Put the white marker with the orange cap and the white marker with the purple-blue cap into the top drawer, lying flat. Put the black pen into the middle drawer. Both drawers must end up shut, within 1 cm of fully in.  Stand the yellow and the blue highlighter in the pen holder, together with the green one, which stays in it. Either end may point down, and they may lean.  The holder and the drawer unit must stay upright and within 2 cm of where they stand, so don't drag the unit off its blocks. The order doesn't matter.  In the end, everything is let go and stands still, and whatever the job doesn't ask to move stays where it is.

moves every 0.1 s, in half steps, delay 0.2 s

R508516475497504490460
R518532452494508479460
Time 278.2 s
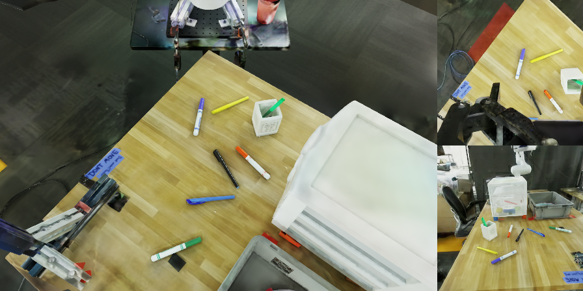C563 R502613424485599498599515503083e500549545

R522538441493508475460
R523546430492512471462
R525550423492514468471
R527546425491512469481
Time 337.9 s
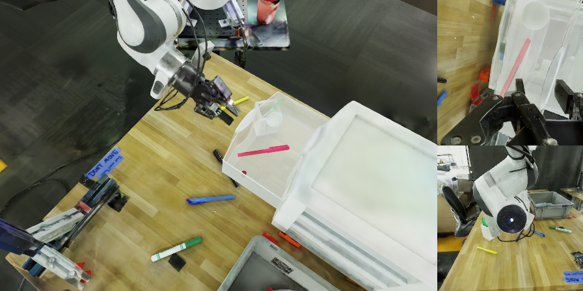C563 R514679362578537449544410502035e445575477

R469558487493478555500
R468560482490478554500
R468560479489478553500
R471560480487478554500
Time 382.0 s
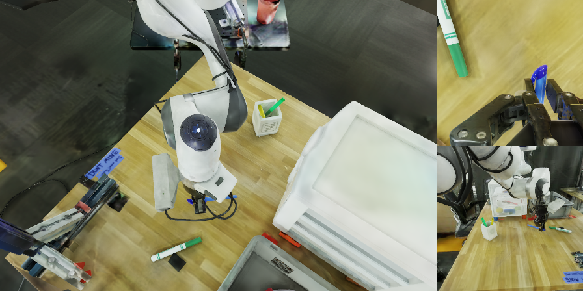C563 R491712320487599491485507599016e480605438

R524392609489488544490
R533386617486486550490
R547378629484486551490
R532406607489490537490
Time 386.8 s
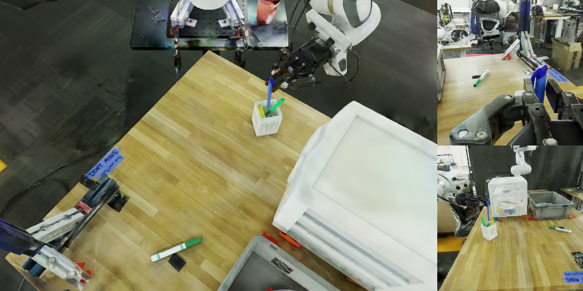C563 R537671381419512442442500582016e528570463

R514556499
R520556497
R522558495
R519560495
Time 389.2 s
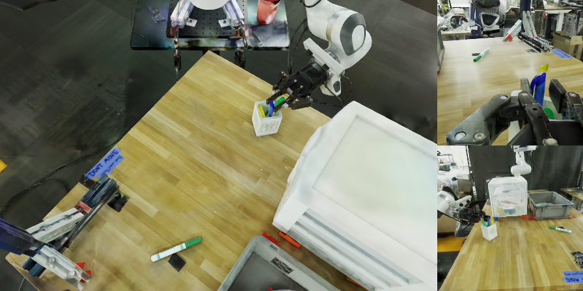C563 R542694382419512443442501582032e537587454

hold
hold
hold
hold
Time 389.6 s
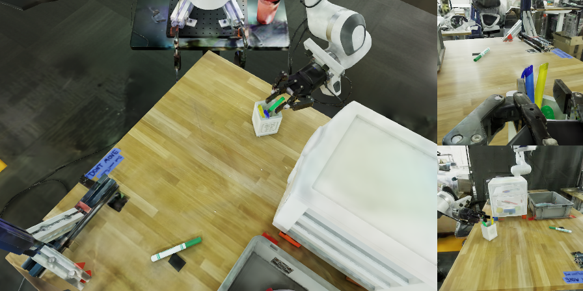C563 R542694382419512442442500582032e537587454

hold
R514480512
R530460522
R545434533
R552414543
R556390547503502497540
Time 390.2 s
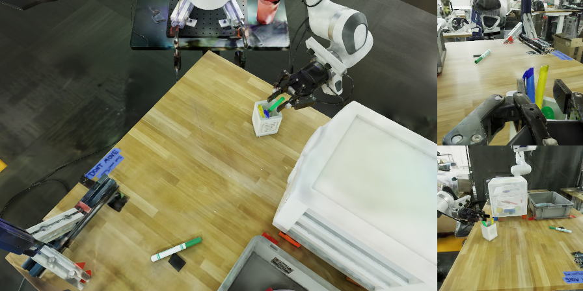C563 R545692383419510442442500581032e538585456

R554374549503502497540
R544380545503502497540
R533392541503500497540
R513430528503500497531
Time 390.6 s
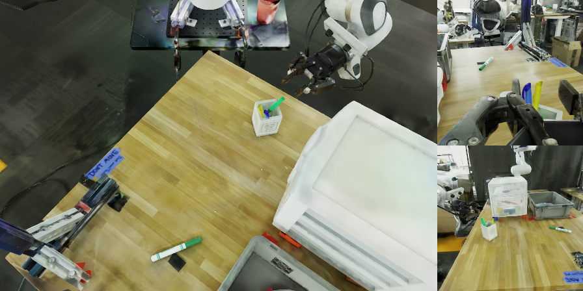C563 R556674389419511443442501582057e539579462

R496460521503500497522
R486484514503500500513
R483494514
R484496513
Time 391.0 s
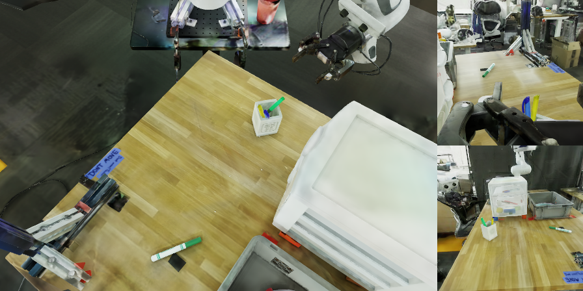C563 R559668391419511442442501582083e538574465

R485494510
R486492508
R491492505
R494494502
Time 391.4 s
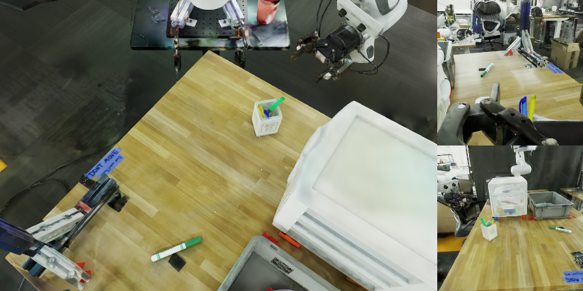C563 R557668392419511443442500582083e538574466

hold
hold
R504506499
R504508499
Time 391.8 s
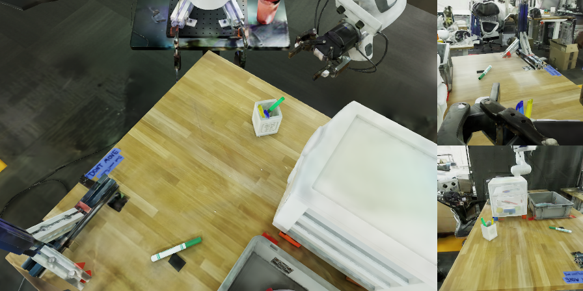C563 R556667393419511443443500582083e537572467

R503508497
R503506497
R503504497
R502504499
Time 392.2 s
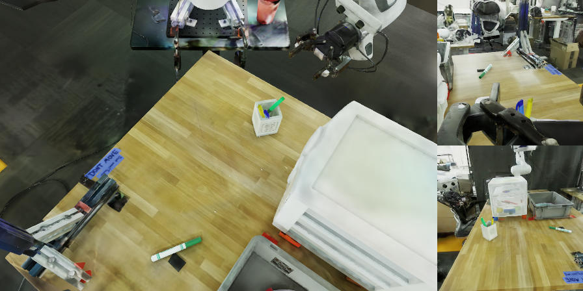C563 R556667393419512443442500582083e537572467

hold
hold
hold
hold
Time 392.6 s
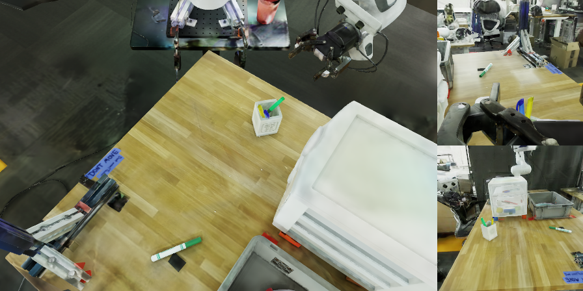C563 R556667393419512443442500582083e537572467

hold
hold
hold
hold
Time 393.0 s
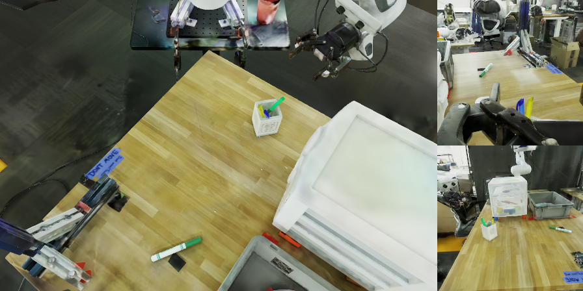C563 R556667393419512443442500582083e537572467

hold
hold
hold
hold
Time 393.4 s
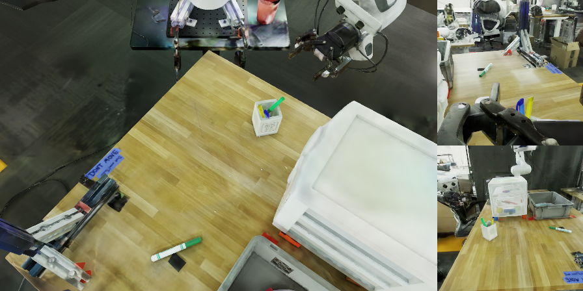C563 R556667393419512443442500582083e537572467

done
